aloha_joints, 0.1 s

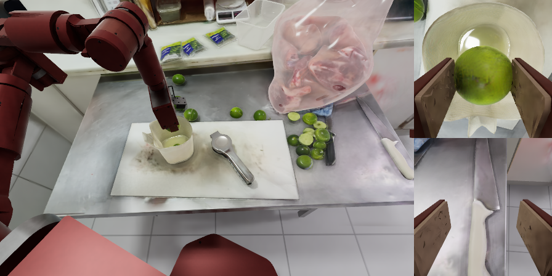R joints 157 -73 -89 -70 33 92 -29, 679 -342 119, 56 30 -77, 47 -88 0, 49. L joints -22 54 2 -113 -99 90 -29, 429 307 166, 1 -1 -100, -75 -66 0, 37. Base. Head 25 58. Camera 173 34 611, 46 29 -84, 42 -90 -9
[-0.379, 0.951, 0.029, -1.969, -1.723, 1.571, -0.503, 0.49, 2.737, -1.271, -1.559, -1.218, 0.582, 1.605, -0.504, 0.66, 0.000, 0.000, 0.000, 0.440, 1.012]

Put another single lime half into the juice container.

[-0.301, 0.902, 0.064, -2.032, -1.627, 1.522, -0.508, 0.44, 2.737, -1.271, -1.559, -1.218, 0.582, 1.605, -0.504, 0.65, 0.000, 0.000, 0.001, 0.440, 1.011]
